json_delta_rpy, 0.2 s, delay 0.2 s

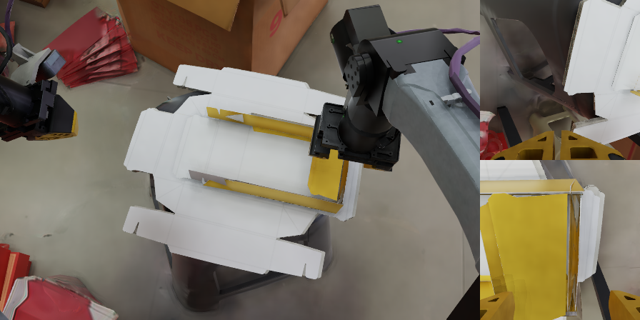R 358 -122 100, 0 -1 -100, -12 -99 1, 55. L 364 294 88, 4 -50 -86, 11 -86 50, 0. Camera 118 7 700, 34 4 -94, 10 -99 0

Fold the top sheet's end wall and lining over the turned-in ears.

{"right": {"position": {"x": -0.9, "y": -2.3, "z": -16.9}, "rotation": {"roll": -0.3, "pitch": 0.1, "yaw": 0.2}, "grip": 0.65}, "left": {"position": {"x": -0.2, "y": -0.3, "z": 0.6}}}
